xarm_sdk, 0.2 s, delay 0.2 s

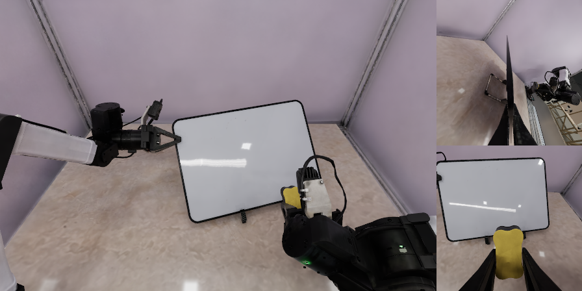R 196 -159 167, 89 13 -43, 15 -99 1, 37. L 407 123 185, 12 -99 -9, -66 -14 74, 6. Camera -86 2 583, 76 0 -65, 0 -100 -1
right.set_servo_cartesian([196.3, -159.4, 167.0, 178.3, -64.2, 9.9])
right.set_gripper_position(334)
left.set_servo_cartesian([407.4, 123.5, 185.1, 96.6, -42.0, 2.2])
left.set_gripper_position(51)

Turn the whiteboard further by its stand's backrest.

right.set_servo_cartesian([208.7, -181.9, 157.2, 179.3, -59.1, 8.7])
right.set_gripper_position(0)
left.set_servo_cartesian([407.2, 123.3, 184.4, 96.5, -41.8, 2.2])
left.set_gripper_position(404)
